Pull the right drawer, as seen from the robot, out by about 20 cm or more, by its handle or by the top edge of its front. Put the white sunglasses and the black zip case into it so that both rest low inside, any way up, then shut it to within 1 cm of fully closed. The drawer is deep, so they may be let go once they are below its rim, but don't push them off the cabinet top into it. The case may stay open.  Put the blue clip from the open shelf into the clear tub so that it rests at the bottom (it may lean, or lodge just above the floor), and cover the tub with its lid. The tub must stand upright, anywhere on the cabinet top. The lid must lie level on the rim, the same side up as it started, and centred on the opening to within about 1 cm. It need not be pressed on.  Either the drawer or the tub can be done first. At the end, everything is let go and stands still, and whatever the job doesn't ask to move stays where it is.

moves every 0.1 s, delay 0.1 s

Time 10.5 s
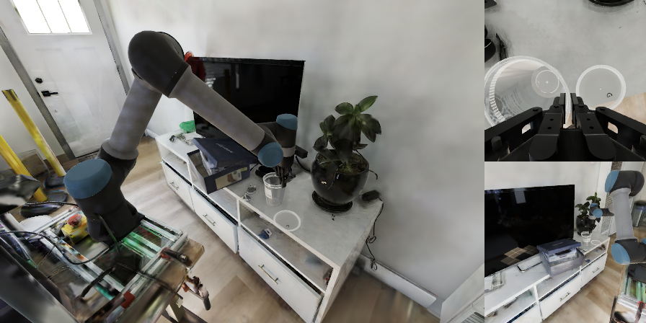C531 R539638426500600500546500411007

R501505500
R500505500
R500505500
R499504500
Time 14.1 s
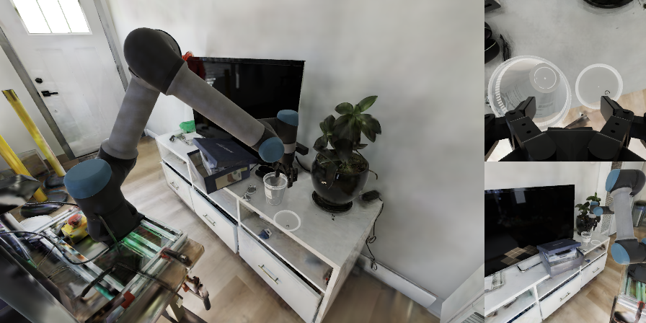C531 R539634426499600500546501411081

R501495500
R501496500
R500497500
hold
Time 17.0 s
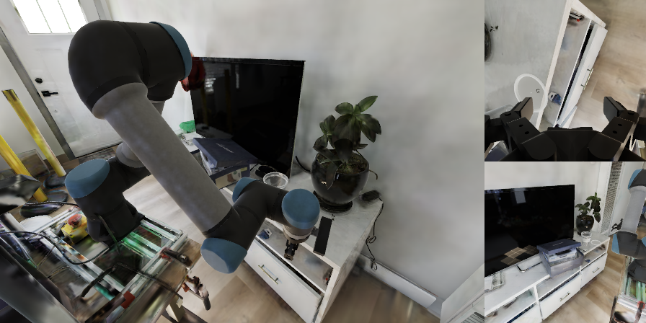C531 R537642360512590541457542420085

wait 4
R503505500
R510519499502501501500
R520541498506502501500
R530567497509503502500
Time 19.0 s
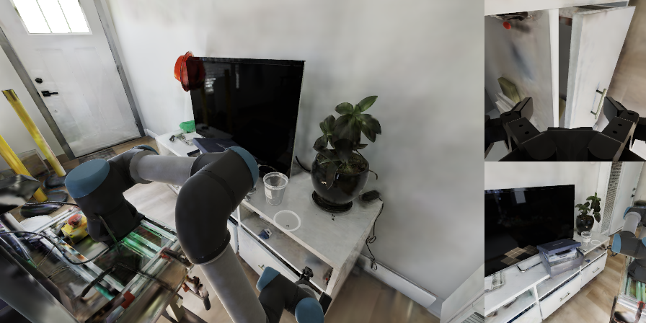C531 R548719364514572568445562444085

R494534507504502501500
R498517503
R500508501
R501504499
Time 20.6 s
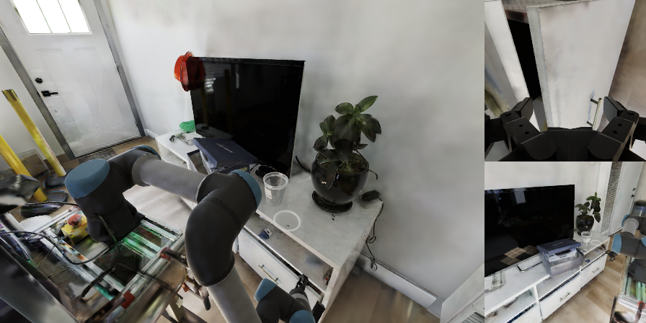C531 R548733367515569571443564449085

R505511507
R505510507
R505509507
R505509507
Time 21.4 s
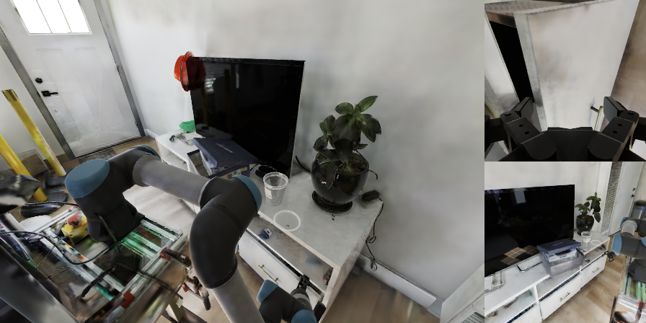C531 R550738369515569571443564449085

R496506499
R491505495
R487504491
R483504487
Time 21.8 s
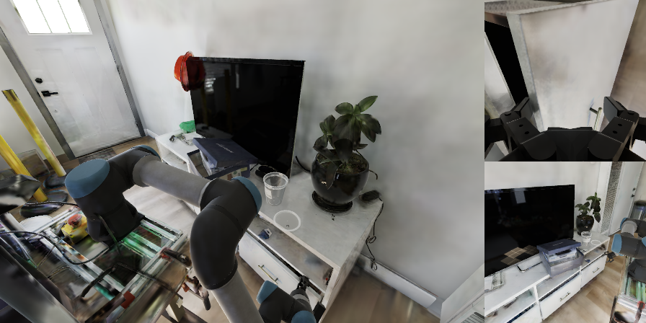C531 R549739369515569571443564449085

R484503488
R483502487497500503500
R483500486494500506500
R482499485492499508500
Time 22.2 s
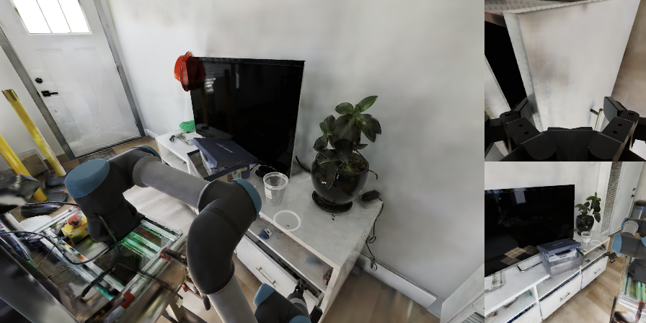C531 R546740366515569571443564449085

R484498486492499508500
R483498485491499509500
R482498485491500510500
R481497484490500511500
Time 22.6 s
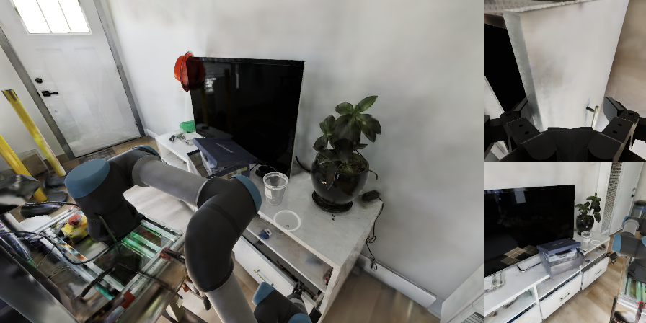C531 R542739363510574566439557445085

R484497486491500510500
R483497485491500510500
R483496485491500510500
R482496484490499510500
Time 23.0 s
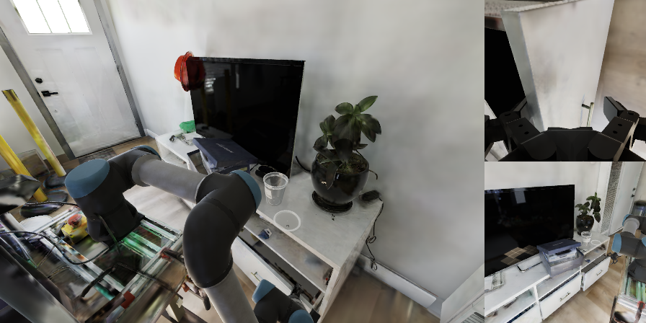C531 R538739359503580561435548441085

R485496486491499509500
R484496486491499510500
R484496485490499510500
R483495485490500511500
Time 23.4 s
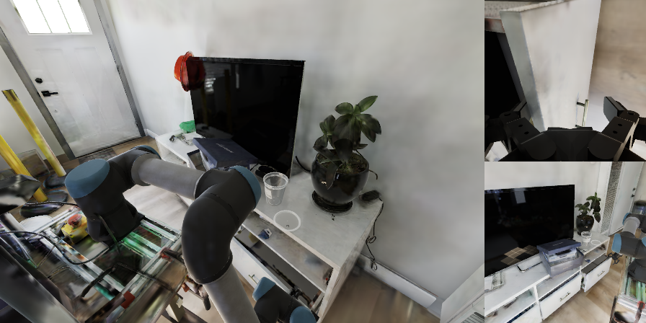C531 R534739355497584555431538438085

R485496487491500509500
R485496486493500507500
R484497486496500504500
R483497485498499502500
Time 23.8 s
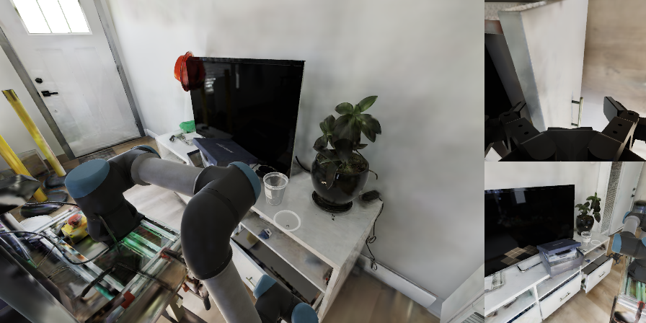C531 R530738352490587549429528436085

R482498484
R482498483
R482498482
R482498482
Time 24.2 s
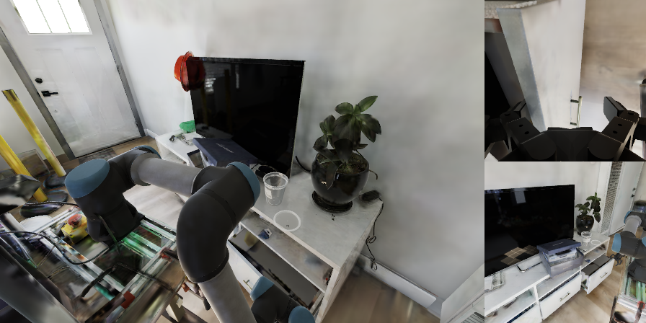C531 R526738348489587548428526435085

R486498486
R486498486
R486498485
R484498484
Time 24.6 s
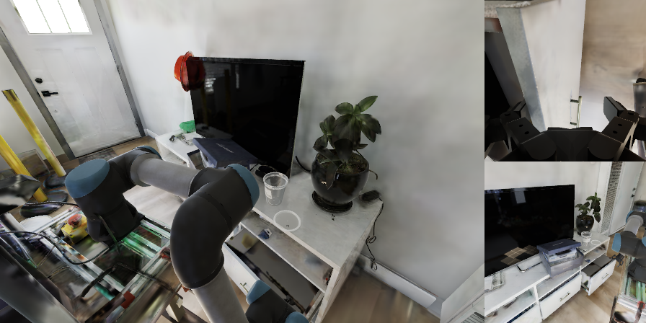C531 R522738345489587548429526435085

R483498483
R482498482
R482498482
R482498482
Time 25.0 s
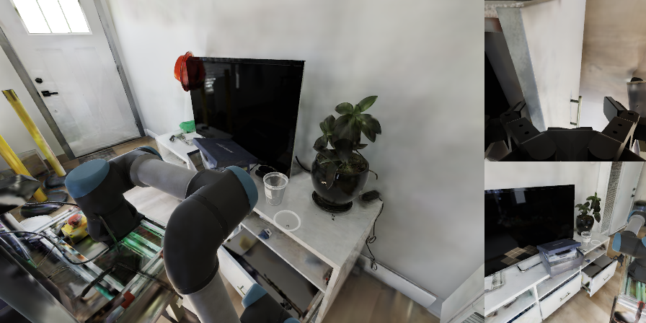C531 R518738341489587548429526435085

R486498485
R486498485
R485498485
R484498484
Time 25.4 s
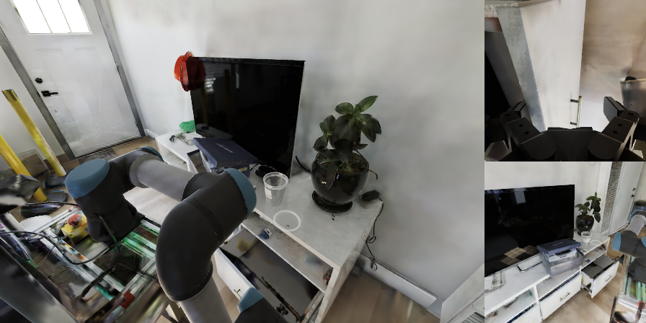C531 R515738338489587548429526435085

R483498483
R482498482
R482498482
R482498482
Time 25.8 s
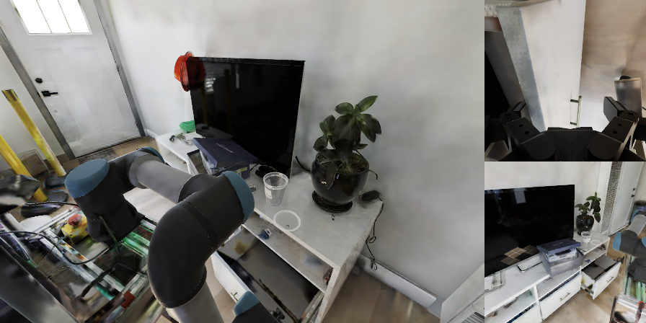C531 R511738334489587548429527435085

R486498485
R492493491
R499487497
R504482501
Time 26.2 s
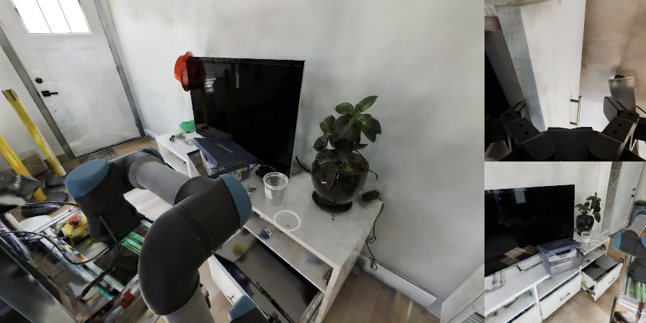C531 R507738331489587548429526435085

R507479504
R507481504
R507480504499500500469
R507478504499500500469
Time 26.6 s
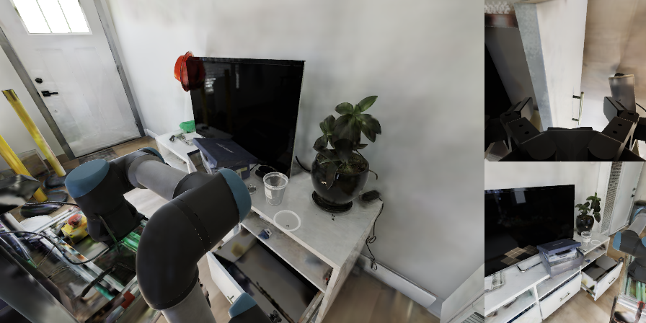C531 R508734332489587548428526435085

R507476504499500500469
R507475505
R505480504500500500481
R504485503
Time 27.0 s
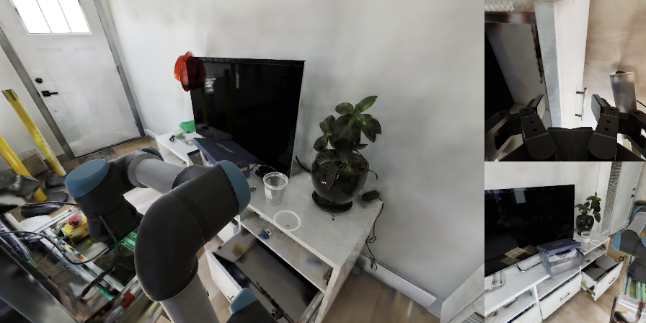C531 R509729333489587547428526435055

R503490502
R503493501
R503495501
R502496501
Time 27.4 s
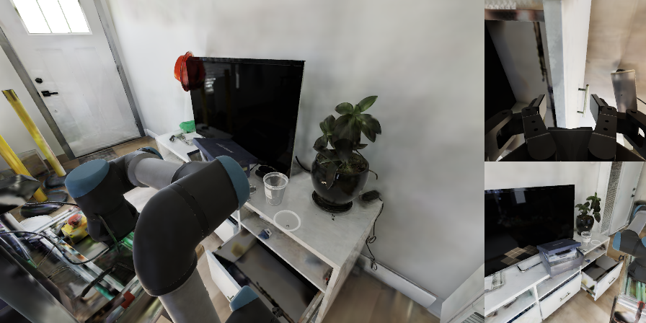C531 R509727333489587548428526436054

R502498500
hold
hold
hold
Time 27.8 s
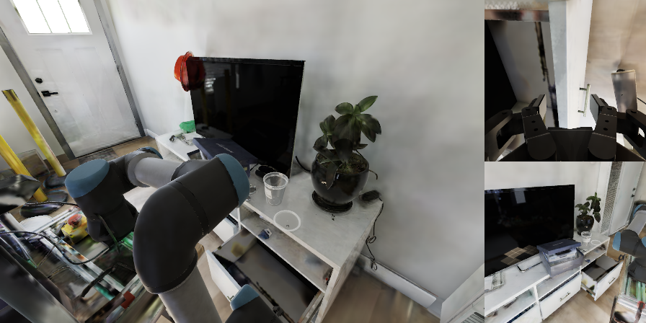C531 R510726333489587548428526435054

hold
R502495505499499500500
R509478522497499501500
R517453549494497503500
R523424582490497504500
R519433573491497504500
R516413599489497504500
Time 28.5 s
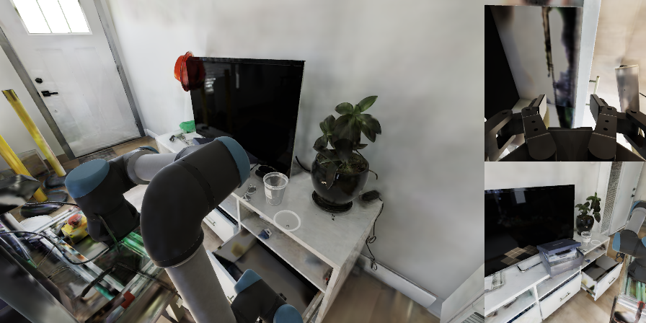C531 R514717343486589544429522433054

R509434577491497502500
R501415605489497502500
R497434582492498501500
R484415610489497501500
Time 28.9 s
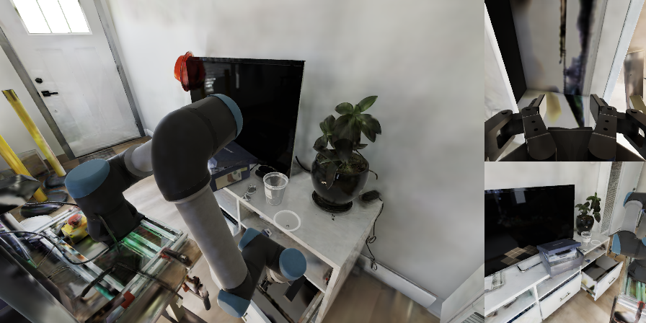C531 R517698364483592536430514430054

R484434585492498500500
R467418609489498499500
R471438583492498499500
R454426601490498498500
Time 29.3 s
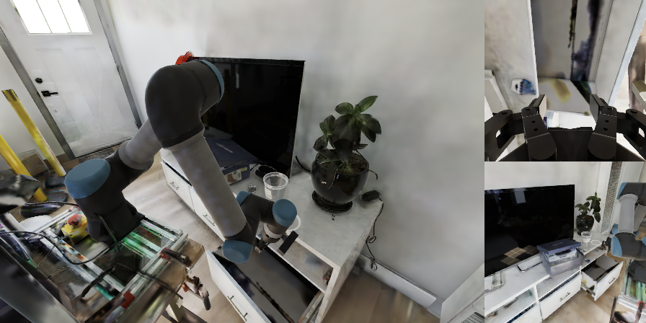C531 R513680388482594528432509428054

R461445576493499498500
R446437587492499497500
R435436588492499497500
R445449569494499497500
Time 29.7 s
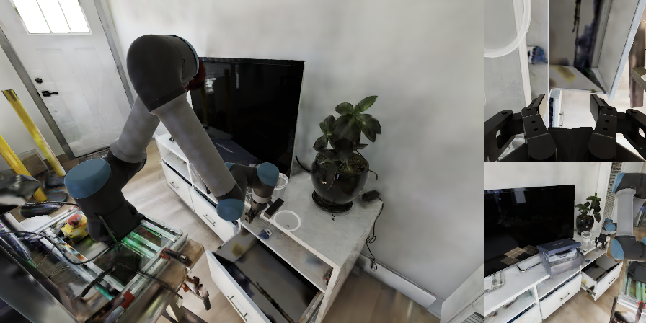C531 R504664409483596521433505426054

R443454563495499497500
R454466546496499497500
R467477531497500498500
R479486519
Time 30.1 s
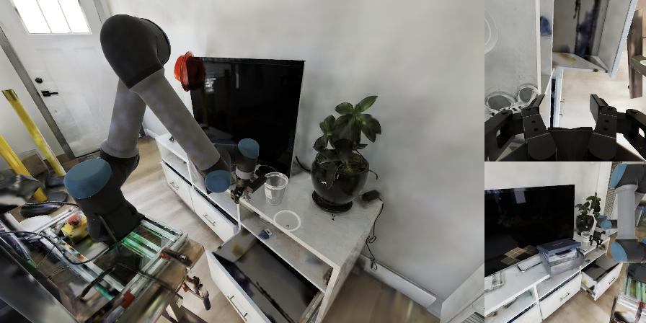C531 R491653425485598517433503425054

R488493510
R494497504
R497499501
hold
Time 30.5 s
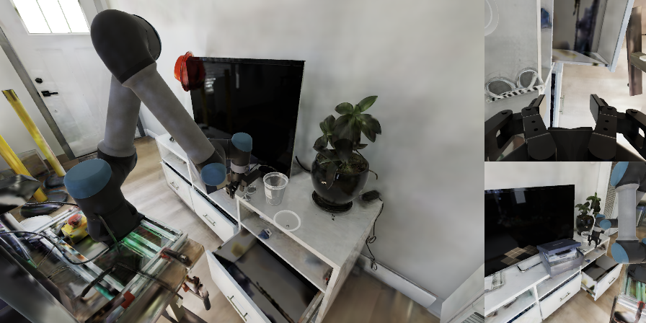C531 R487650429486598516433502426054

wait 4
R507501504
R523502517498502497500
R545503538496504494500
R567504564494507490500
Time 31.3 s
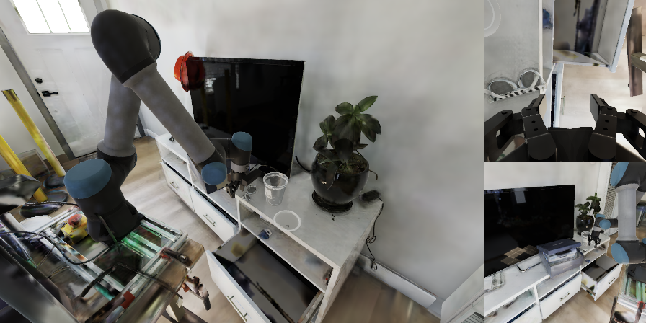C531 R489650431488598515433503426054

R582505590493510487500
R567504578495508489500
R566505593496509488500
R559504601498510487500
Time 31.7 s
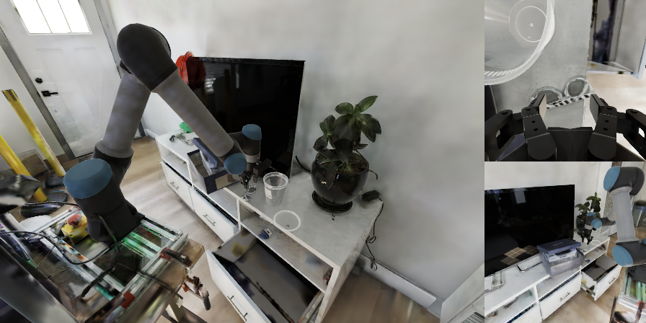C531 R505650446497599510429505430054

R552504603499510488500
R540504590500508489500
R525503565500506493500
R514503540500503496500
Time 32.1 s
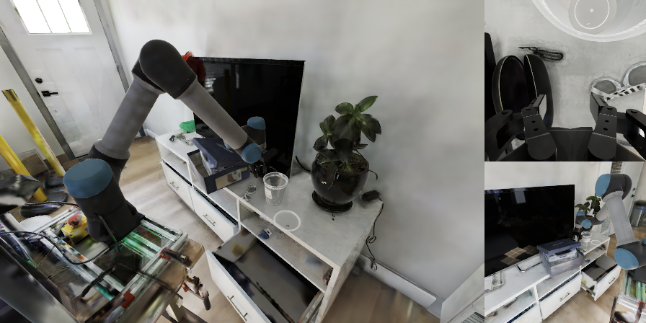C531 R518651469508599509424512436054

R506503522
R502503511
R500503505
R500503503
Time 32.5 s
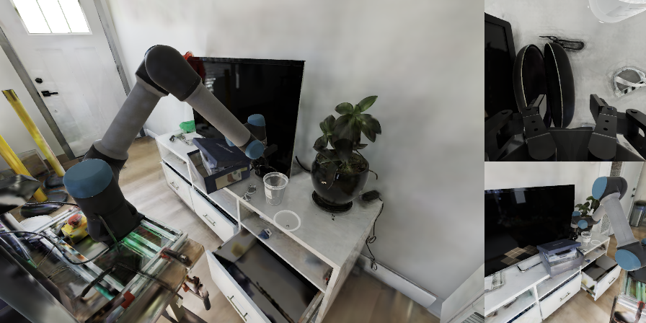C531 R521651476511599509423514437054

R499503501
R499502500
hold
hold
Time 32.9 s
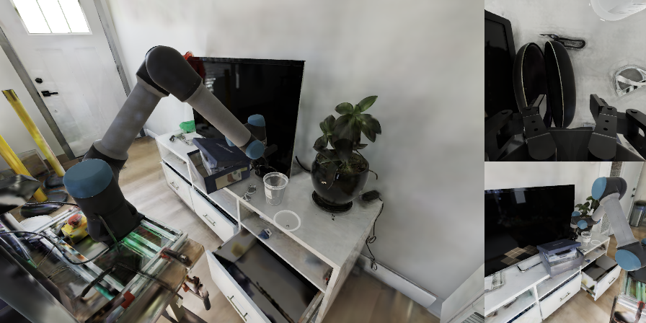C531 R521652477511599508423514437054

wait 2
R501506499
R501512499500498500500
R501517498
R502521499
R503523499
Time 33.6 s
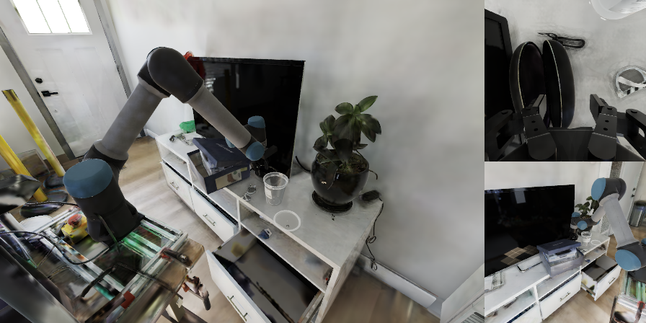C531 R521654477510599508424513436054

R504523500
R504523501
R505521501
R505520501
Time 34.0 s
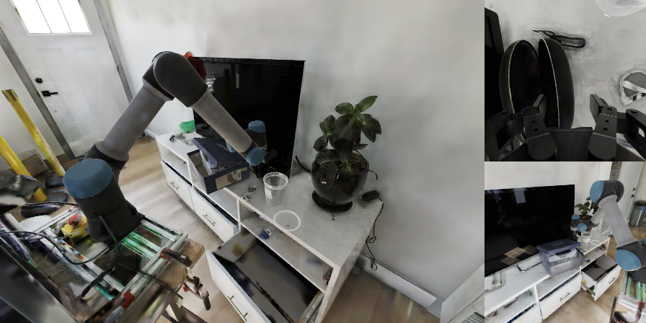C531 R521660477510599508424513436054

R504518501
R504516501
R504514501
R503509501501499499460
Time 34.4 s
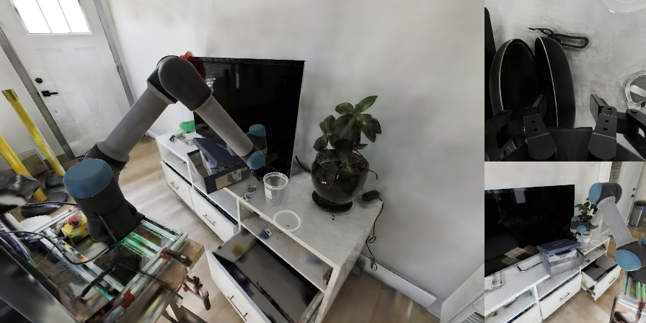C531 R521664477510599508424513436054

R503506501501499499460
R502503501501499499460
R502501500
R502500500500500500460
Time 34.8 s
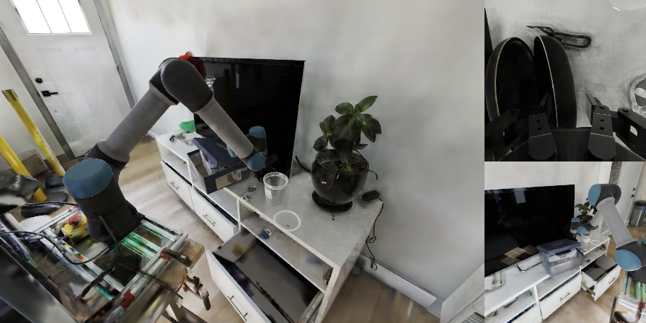C531 R522666477511599509425514435034

R502500499500500500474
R501500499500500500485
R501500499500500500485
R501500500500500500485
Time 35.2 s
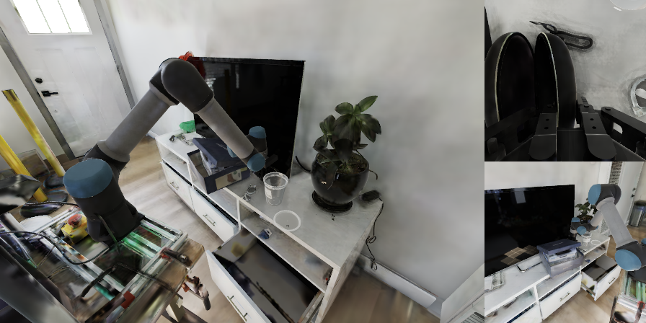C531 R522666477510599509425514435015

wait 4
R501496497
R501492495
R502489492
R502485491
R502483490
R502482489
R502485492
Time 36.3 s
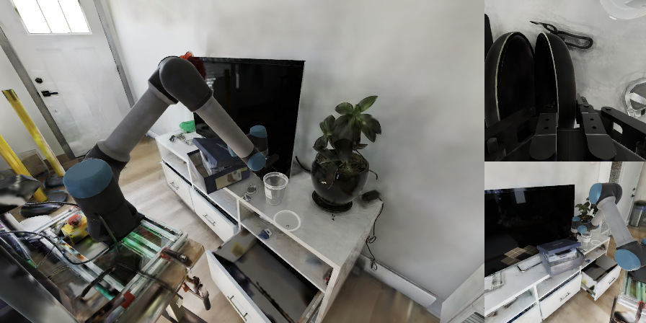C531 R523664475510599509425513435015

R501489494
R501492497
R500494498
R500495499
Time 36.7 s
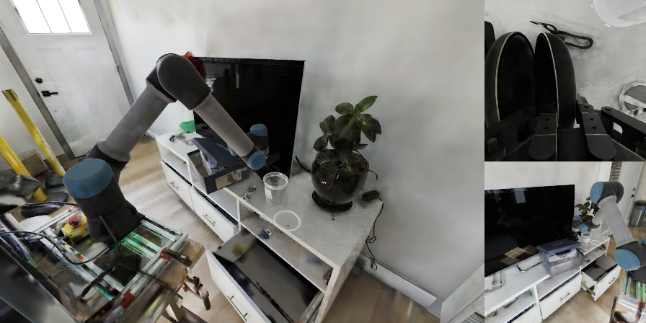C531 R523662473510599509425513435015

R500496499
R500496500
R500497500
hold
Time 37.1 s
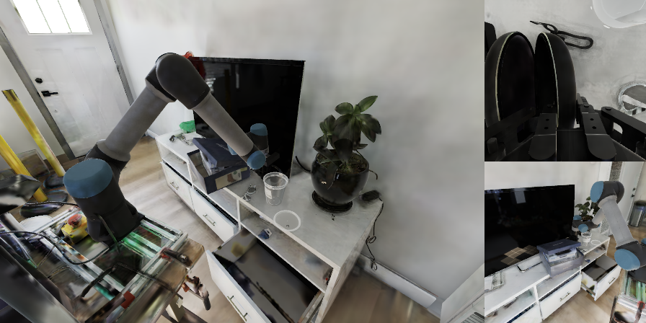C531 R523661473510599509425514435015

hold
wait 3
R502486501501500499490
R505450502503500497490
R506403502505500494490
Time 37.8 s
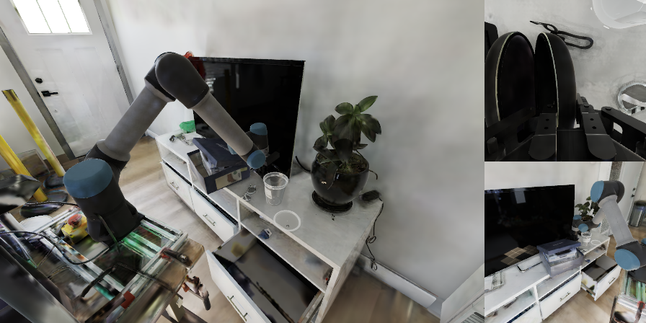C531 R523659473511599509425514435015

R502363500508500492490
R500382499507500493490
R494378496507500493490
R492400495506500494490
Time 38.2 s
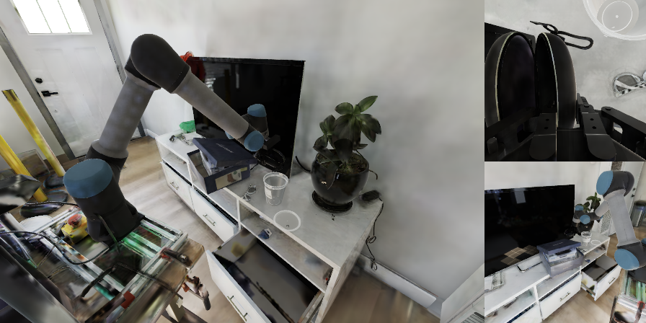C531 R524634474516598514426521436015

R493428496504500495490
R495454497502500497490
R497475498
R498488499
